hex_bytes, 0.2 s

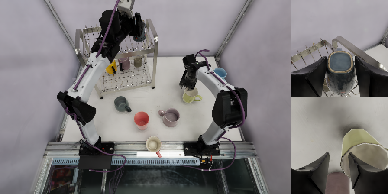R 243 734 488, 14 93 35, 90 3 -43, 37. L -44 380 631, 49 -4 87, 87 1 -49, 51. Camera 848, -2 87 50, 100 2 0

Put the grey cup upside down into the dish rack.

8007FF80180680780495A7BF80380E8007E57F9E20
